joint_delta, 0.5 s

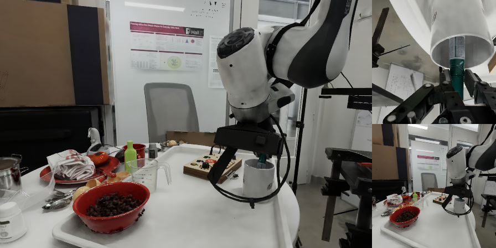R joints 31 26 -28 -145 -49 145 155, 372 -101 127, -15 -61 -78, 97 -24 0, 21. Camera 348 491 306, 40 -90 -17, -91 -41 0

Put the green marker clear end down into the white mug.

R501522502515520501493479
